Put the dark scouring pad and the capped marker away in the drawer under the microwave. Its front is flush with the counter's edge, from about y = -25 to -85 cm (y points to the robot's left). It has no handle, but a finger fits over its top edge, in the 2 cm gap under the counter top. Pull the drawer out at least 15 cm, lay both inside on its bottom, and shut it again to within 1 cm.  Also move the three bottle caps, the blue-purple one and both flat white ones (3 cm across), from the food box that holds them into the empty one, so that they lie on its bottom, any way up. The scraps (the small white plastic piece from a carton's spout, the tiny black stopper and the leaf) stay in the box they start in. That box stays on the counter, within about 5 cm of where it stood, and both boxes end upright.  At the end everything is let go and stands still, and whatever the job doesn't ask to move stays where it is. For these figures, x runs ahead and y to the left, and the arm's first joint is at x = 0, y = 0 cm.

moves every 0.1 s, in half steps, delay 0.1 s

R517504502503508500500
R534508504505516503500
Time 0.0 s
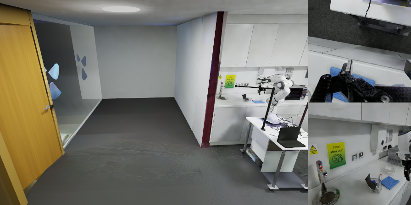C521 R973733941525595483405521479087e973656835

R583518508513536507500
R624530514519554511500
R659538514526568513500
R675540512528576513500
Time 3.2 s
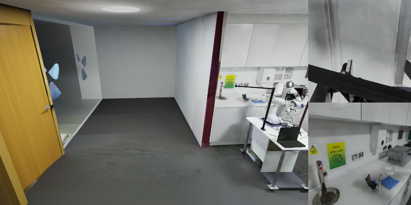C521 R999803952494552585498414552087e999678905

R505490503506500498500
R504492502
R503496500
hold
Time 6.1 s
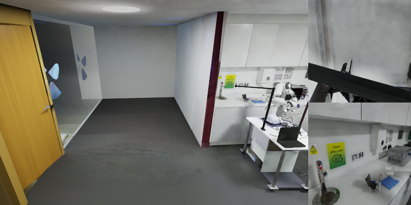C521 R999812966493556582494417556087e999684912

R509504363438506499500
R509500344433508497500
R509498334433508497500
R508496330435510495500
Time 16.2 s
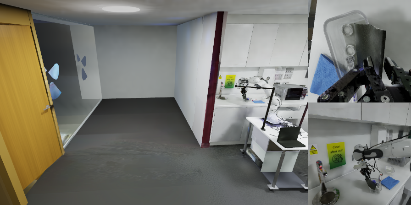C521 R938762999514593466462537585017e943681921

R507502489504496499483
R507500489504496499492
R507504489503498498494
R508506488502498499495
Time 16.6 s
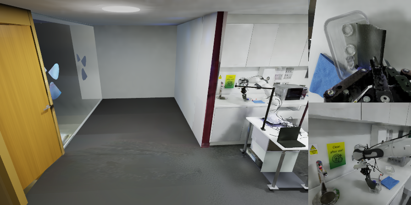C521 R937761999514594468461535585005e943680920

R508508488499500498495
R508508491
R506508495
R504508499
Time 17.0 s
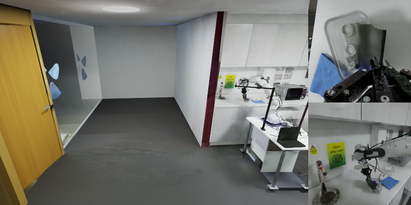C521 R938761999514594468461535585005e943678919

R502506503
R502506503
R502506503
R502506503
R501506504
R501506504
R501506504
R501504504
R501504504
R501504504
R501486504
R501468504
R501424504
R500382503
R518366501498498501495
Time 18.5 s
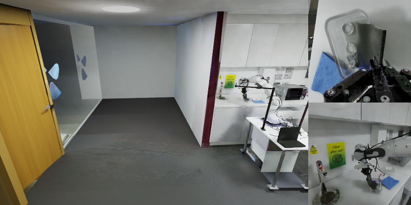C521 R939758999516593468461535585005e944677919

R539368497498494501495
R588402492497486500495
R627436486494476499495
R659462478492470499495
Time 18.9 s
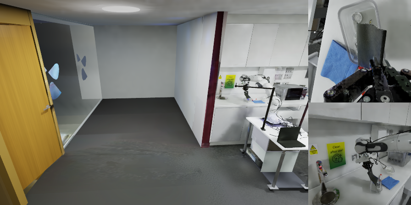C521 R949745999521593470459536584005e948675919

R673478470490466500495
R676484468492464503495
R672486463495462504495
R670486457495462504495
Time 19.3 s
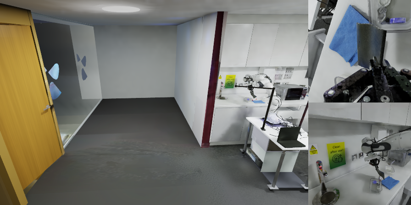C521 R978745999530590469449543575005e954671917

R668486451495460504495
R666488445495460504495
R665490441497460505495
R662490437495460507495
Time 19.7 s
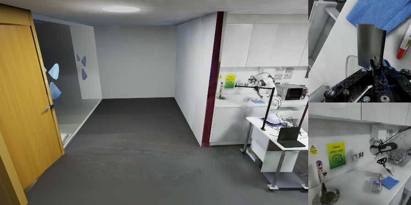C521 R999745999539588472439548563005e961665912

R661490433497460505495
R660490429497460505495
R659492427497460505495
R657492421497460505495
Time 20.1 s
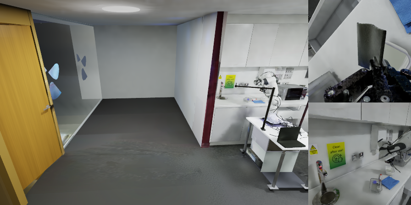C521 R999746999546585476430552549005e970660905

R656494417498460504495
R652494412498460504495
R649494407498460504495
R645494403498460504495
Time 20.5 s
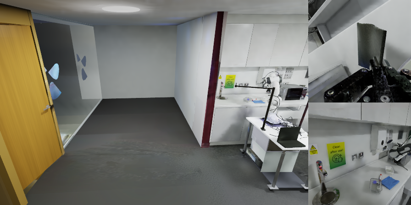C521 R999747990553583482424556534005e978656898

R645492400498460504495
R643492394500462503495
R641492391500462503495
R637494386500462503495
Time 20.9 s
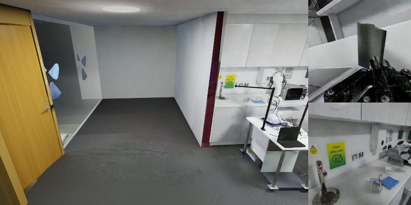C521 R999748975557581489421558518005e985653890

R634494383498462501495
R628514385500464500495
R623532392499466498495
R604572412499472498495
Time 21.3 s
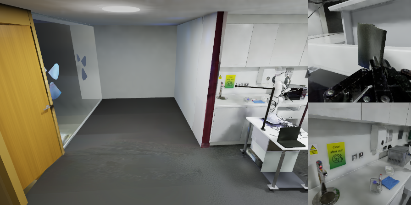C521 R999751958559581499419559503005e990653887

R590602433498480497495
R570630460496488495495
R558646480493494495495
R549652494493498495495
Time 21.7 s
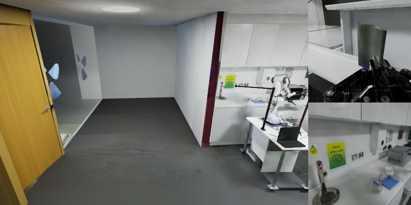C521 R999769950558581505419558496005e994658898

R547652498496500495495
R550646501
R554638503499502493495
R553620506501504494495
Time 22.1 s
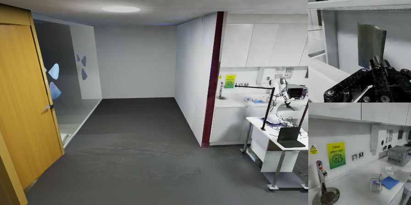C521 R999795948557582504418557493005e999671916

R552606510502504493495
R548580513504504492495
R547560514504504492495
R544542514504504492495
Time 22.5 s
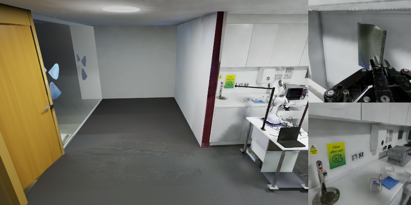C521 R999813948557582503418557493005e999684926

R542528515505504493495
R539516510503504495495
R535512508502504496495
R532510505502504496540
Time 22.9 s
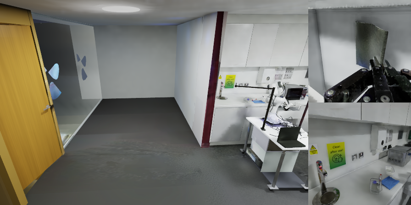C521 R999816949558581505419558493005e999689929

R532508505502504496540
R532508505502504496540
R535496508503504495540
R530486509503502495540
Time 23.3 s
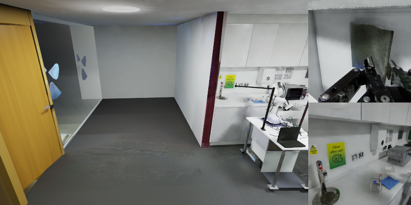C521 R999819949558581503419558494032e999691930

R521482507503502498540
R508486504502502499540
R500490500500500500537
R494494499498500501529
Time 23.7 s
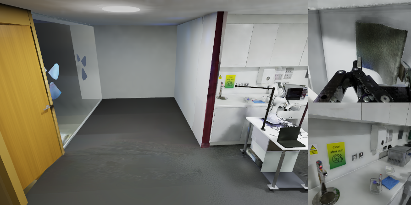C521 R999818950560580504420560495066e999693930

R493496498498500501520
R493496498498500501512
R493496498
R493496498
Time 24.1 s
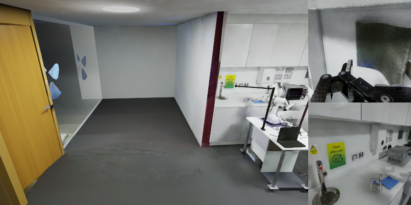C521 R999817950560580504420560495086e999693930

R493496498
R492498496
R492498496
R492500493
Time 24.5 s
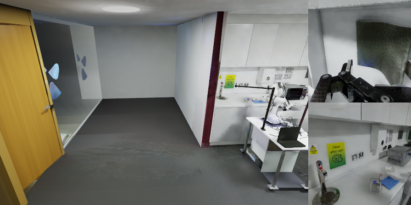C521 R999817950560580505420560496086e999692930

R495500494
R499500496
R500498497
hold
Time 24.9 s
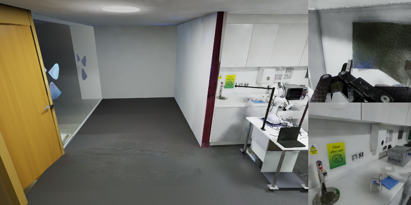C521 R999817950559580504420559495086e999692930

hold
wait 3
R492484499
R480470498
R459432497500500503500
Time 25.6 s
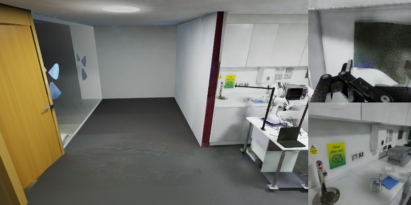C521 R999816950559580504420560495086e999689929

R442398495499500506500
R434360494498500514500
R430334492500500523500
R427318492501500527463
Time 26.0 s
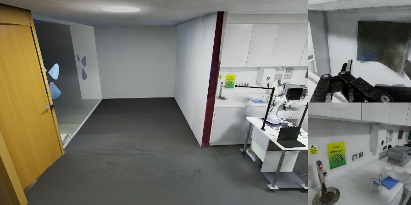C521 R999801950556583501418556494086e999676919

R428306493504500530463
R411314507506504531467
R398326520509510531476
R379356540512520528485
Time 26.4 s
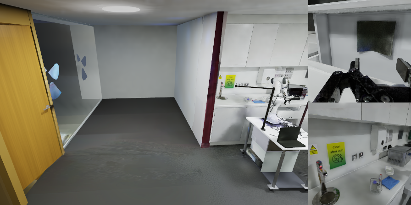C521 R999775950543590499410543497056e995657895

R364386557511530527494
R354428577513540523500
R354456590512550518500
R361478598511556514500
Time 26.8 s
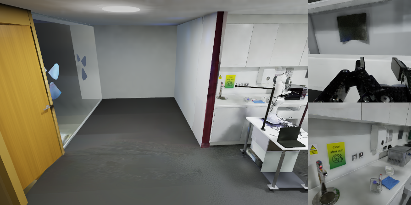C521 R999760959529596499405529511049e989651878

R369490602510560513500
R374494605509562511500
R378496607509562511500
R381496610509564511500
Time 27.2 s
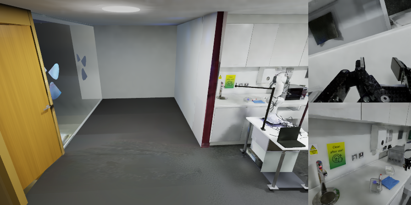C521 R999759973519598497408519535049e985651879

R383500613507564509500
R383502616507564509500
R382506619506564511500
R381508620506564511500
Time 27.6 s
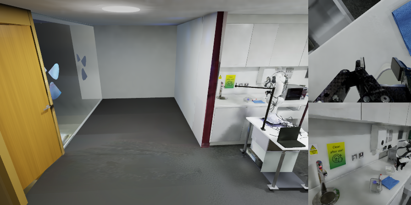C521 R999758987509600498419509558049e982651883

R381508623506564511500
R378512623505560509500
R378518623505558509500
R389526614502548506500
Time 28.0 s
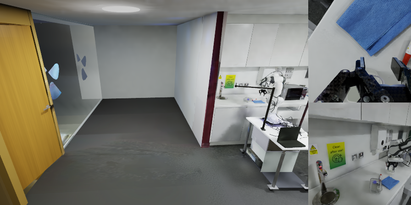C521 R999757999501600500436500577049e979653891

R400536605500538503500
R432536585499528498500
R458536569499522498500
R487528551499518498500
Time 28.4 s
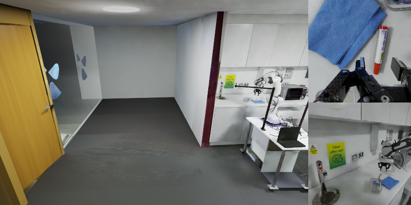C521 R990760999498600501443499582049e976655897

R505520542500516497500
R515516534500516497500
R514514530500516497500
R514514527500516497500
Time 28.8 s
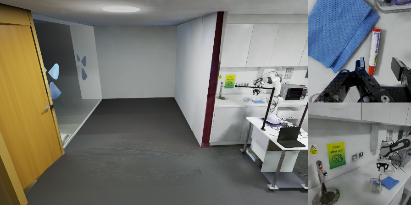C521 R989760999498600501444498583049e975657900

R514516527500514497500
R514516524500512497500
R513514520500508497500
R510508513
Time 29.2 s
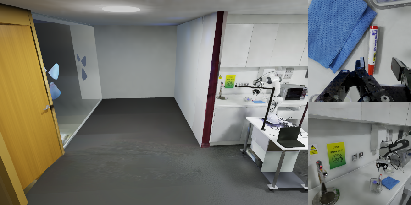C521 R990762999499600500449499586049e975658902

R506502508
hold
R499496498
R498496497
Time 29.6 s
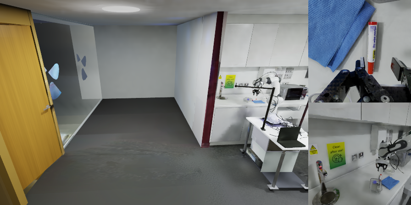C521 R991763999500600500450500587049e975658904

R499498496
R499498496
R499498496
R499498496
R499498496
R498498494
R498500494
R498500494
R499502496
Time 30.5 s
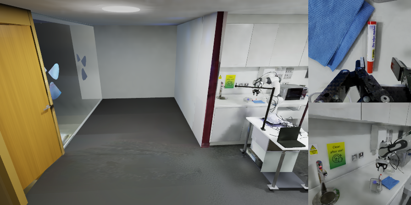C521 R991762999500600501450499587049e975658904

hold
hold
hold
hold
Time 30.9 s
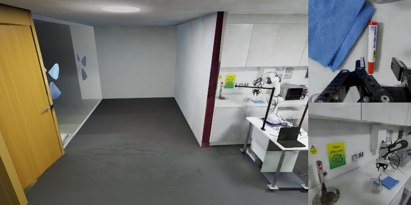C521 R991762999500600501450499587049e975658903

hold
R500518500
R500536500
R500568500
R501594502
R502600506498498501490
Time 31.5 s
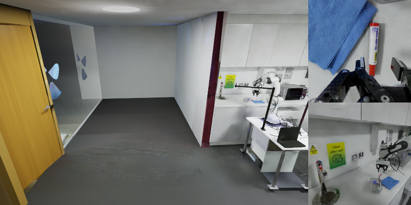C521 R990768999500600502450499587049e975659905

R502598509498498501490
R503580510498498501493
R503562510
R503538510
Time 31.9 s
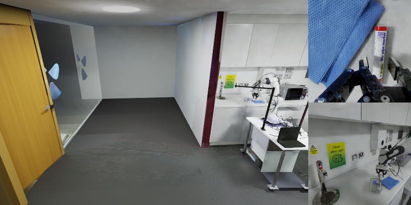C521 R990781999501600501450500587039e974661909

R503522510
R503512510
R503508510
R502506509500498503460
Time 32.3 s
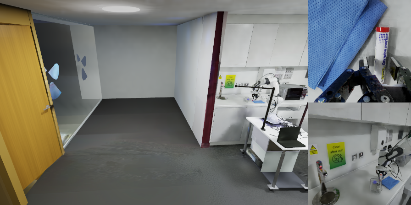C521 R990783999501600501450500587039e974662910

R502506509500498503460
R502506509500500503464
R502506509498500501473
R502504509498500501481
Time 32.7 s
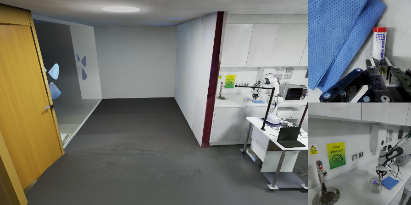C521 R991783999500600501450499586018e974662911

R501504507500500500482
R501504504497500500482
R500504500
R500504500
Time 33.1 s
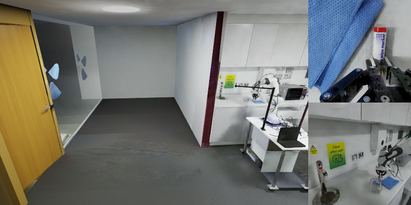C521 R991783999500600502449498586018e974663911

R499504496
R501504494
R501504494
R501504494
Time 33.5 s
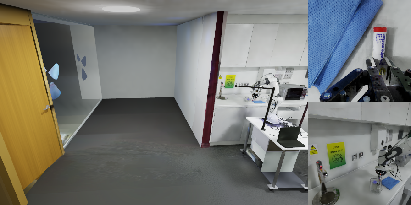C521 R991783999500600501449499586018e974663912

R501504494
R501504494
R501504494
R501504494
R501486494
R501466494
R501420494
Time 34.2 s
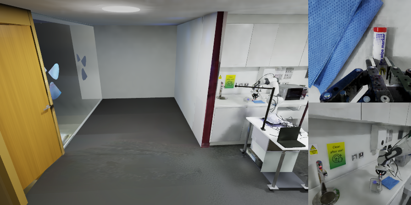C521 R991783999499600499449500586018e974663911

R503374498
R526354484506504498490
R549352466508508497490
R589388429508516497490
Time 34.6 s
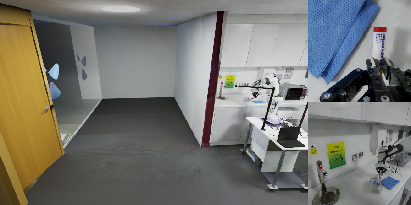C521 R992770999498600498449501586018e976660907

R617424400506520498490
R634456376505524496490
R639472364505524496490
R635474365506522498490
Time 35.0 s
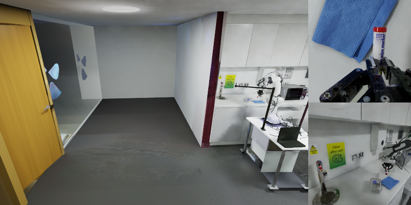C521 R999764999499600496460503592018e980655897

R632474367509520498490
R631472373512518498490
R631474376513518497490
R631474378513518494490
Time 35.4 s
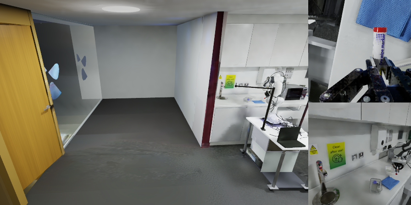C521 R999764981498600495472504596018e984653887

R630476381513518494490
R630478384513518494490
R630478387513518494490
R629496392511518494490
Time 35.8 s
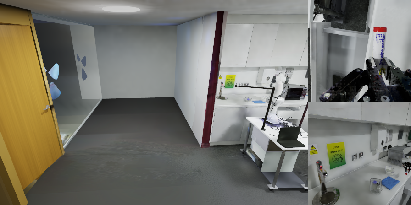C521 R999763962497600496483504599018e988651881

R627512396511516494490
R611554417509512493490
R595590437509510493490
R564626467508506494490
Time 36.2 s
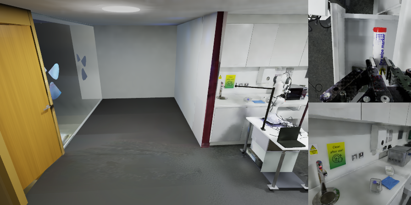C521 R999769946497600498492502600018e991653882

R544646491505504493490
R531654504504500492490
R526656510504500492490
R524654511505498491490
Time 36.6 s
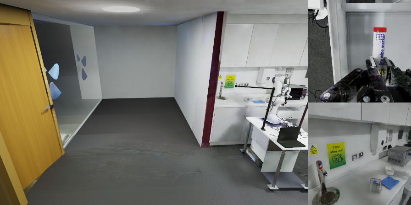C521 R999793943496600498494501600018e997658896

R527650512505498491490
R529638510505498491490
R532626511505498491490
R534598517505498491490
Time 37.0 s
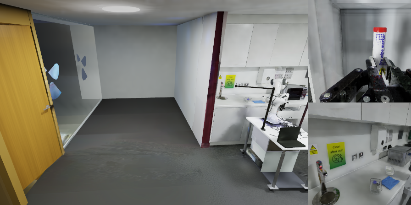C521 R999818942496600498494502600018e999669911

R535574518505498491490
R535548521505500491490
R533530522508500491490
R530508522508498491490
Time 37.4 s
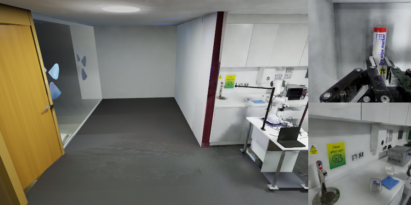C521 R999831942496600497494502600018e999677917

R528496519508498491490
R525496516505498491490
R524496514504498489490
R523496513504498489524
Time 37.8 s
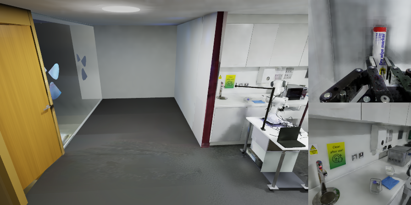C521 R999831943496600499494501600018e999678917

R523494513504498489524
R523494513504500489524
R519492511504500492516
R515486509503500495508
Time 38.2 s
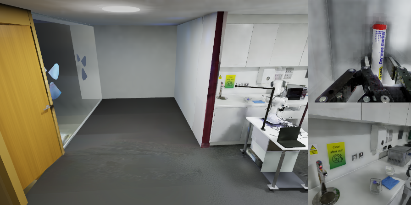C521 R999832944499600499494501600042e999679918

R508486507
R502488503
R500490500
R496492498
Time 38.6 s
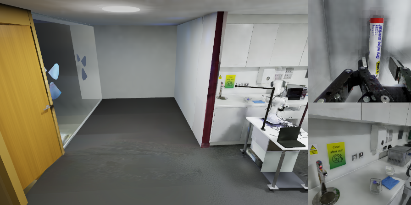C521 R999831945501600500494500600042e999679918

R496492498
R496492498
R496492498
R495494497
R493496495
